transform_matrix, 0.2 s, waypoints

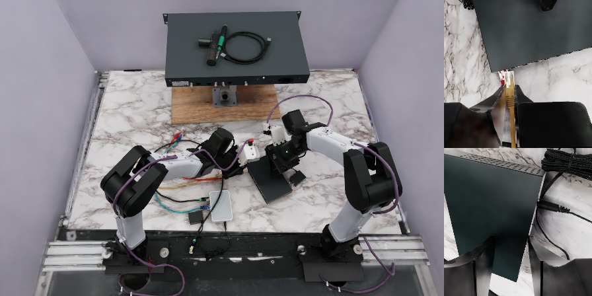R 268 -164 34, 7 40 -91, 52 -79 -31, 40. L 273 -37 38, 16 -76 -63, -98 -20 -2, 11. Camera -156 40 965, 49 -1 -87, -2 -100 0
right matrix: 0.850 0.523 0.067 0.268 0.457 -0.795 0.399 -0.164 0.262 -0.309 -0.914 0.034; gripper: 0.040
left matrix: 0.111 -0.980 0.162 0.273 -0.623 -0.196 -0.757 -0.037 0.774 -0.017 -0.632 0.038; gripper: 0.011

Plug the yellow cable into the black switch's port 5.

left matrix: 0.199 -0.947 0.253 0.267 -0.598 -0.322 -0.734 -0.034 0.777 -0.005 -0.630 0.047; gripper: 0.000
